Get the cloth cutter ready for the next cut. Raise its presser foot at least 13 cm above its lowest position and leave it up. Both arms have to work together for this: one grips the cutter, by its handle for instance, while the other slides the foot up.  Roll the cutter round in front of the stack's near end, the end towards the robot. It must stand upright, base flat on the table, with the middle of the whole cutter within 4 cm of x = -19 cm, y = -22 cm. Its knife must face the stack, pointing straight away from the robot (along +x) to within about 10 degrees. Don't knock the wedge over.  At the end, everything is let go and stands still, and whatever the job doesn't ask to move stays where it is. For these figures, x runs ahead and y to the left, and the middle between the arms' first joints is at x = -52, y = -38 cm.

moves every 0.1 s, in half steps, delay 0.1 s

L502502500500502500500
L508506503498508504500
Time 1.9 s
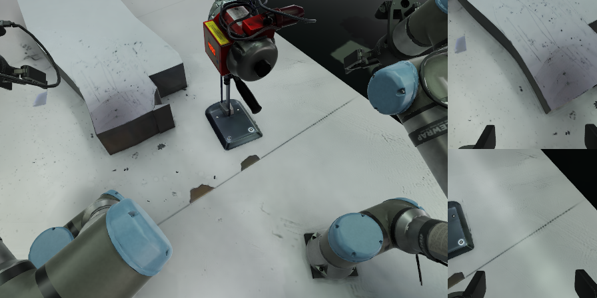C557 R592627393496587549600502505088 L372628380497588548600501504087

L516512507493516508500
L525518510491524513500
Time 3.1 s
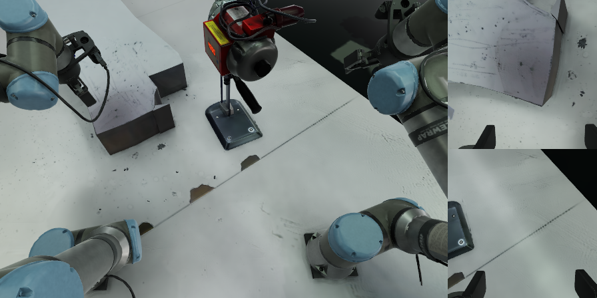C557 R592627393496587549600502505088 L401643389487594531559533426087

L628534510491580549500
L636530503493582550500
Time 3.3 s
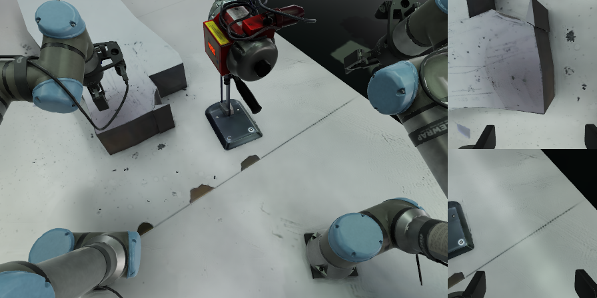C557 R592627393496587549600502505088 L409646390482593531540536416087

L643526493495580550500
L648522482497580550500
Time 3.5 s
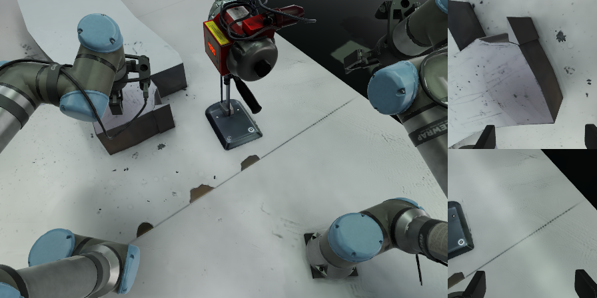C557 R592627393496587549600502505088 L424649390475590535504538407087

L652520470501578550500
L653516458505576548500
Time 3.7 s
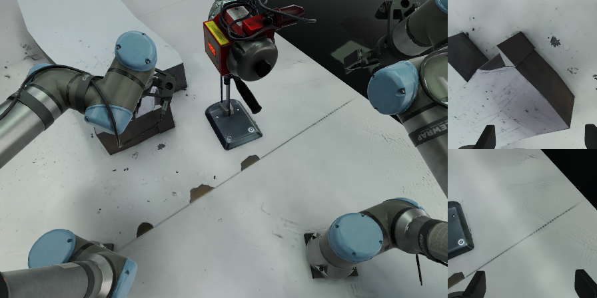C557 R592627393496587549600502505088 L438651388470586542474535410087

L652512448507572547500
L647508436509568545500
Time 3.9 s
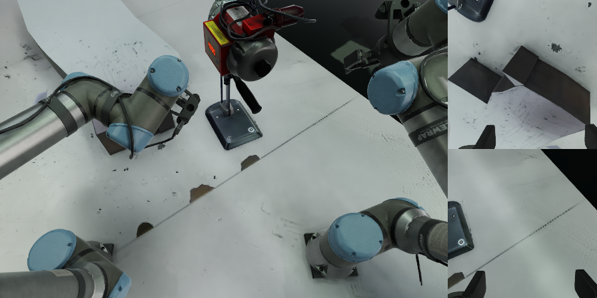C557 R592627393496587549600502505088 L452652385469580551449531420087

L639506427511564545500
L628504420513558541500
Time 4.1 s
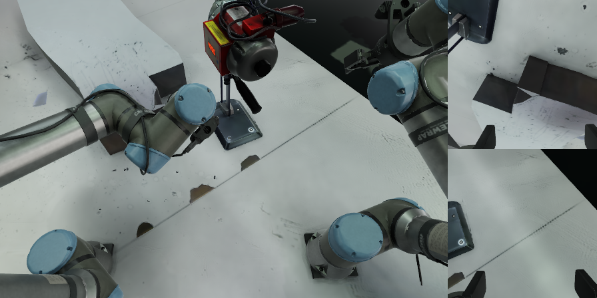C557 R592627393496587549600502505088 L465653379469574560429524434087

L616500417514554537500
L604500417512548531500
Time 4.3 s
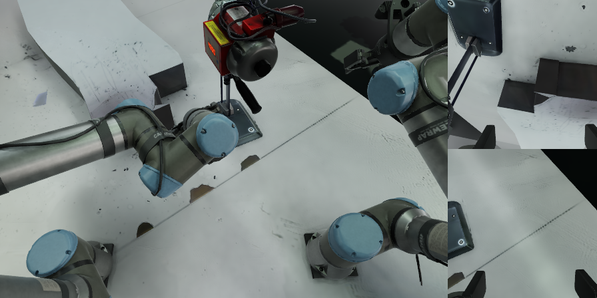C557 R592627393496587549600502505088 L476653371472568568416517449087

L590500420512542527500
L573500429513534523500
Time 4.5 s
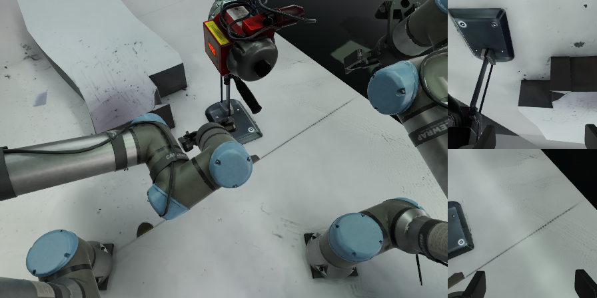C557 R592627393496587549600502505088 L486652364477562575408510463087

L556498440511528519500
L539498454507520514500
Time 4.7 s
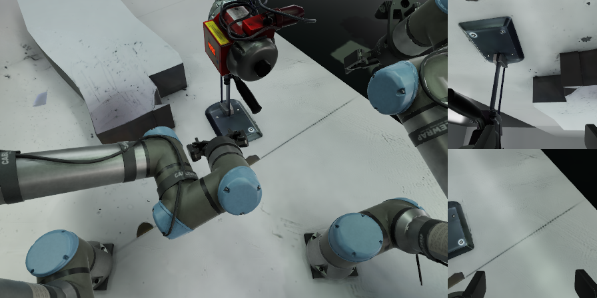C557 R592627393496587549600502505088 L492652357481558579404504473087

L524500472503512508500
L509502487502504504500
